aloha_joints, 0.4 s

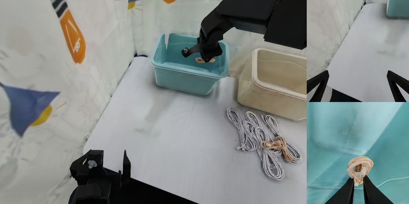R joints -79 22 100 -53 -41 57 55, 685 -214 132, 19 -25 -95, 97 18 14, 14. L joints -49 -2 -17 131 -17 15 -27, 289 162 120, 85 7 -53, 1 -99 -12, 99. Torso joints 60. Base. Camera 218 24 557, 50 0 -86, 0 -100 0
[-0.857, -0.040, -0.302, 2.295, -0.299, 0.269, -0.477, 0.99, -1.379, 0.386, 1.753, -0.921, -0.707, 0.993, 0.953, 0.14, 0.060, 0.000, 0.000, 0.000]

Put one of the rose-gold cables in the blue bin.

[-0.857, -0.040, -0.302, 2.295, -0.299, 0.269, -0.477, 0.99, -1.308, 0.337, 1.761, -0.831, -0.569, 0.960, 0.837, 0.00, 0.060, 0.000, 0.000, 0.000]
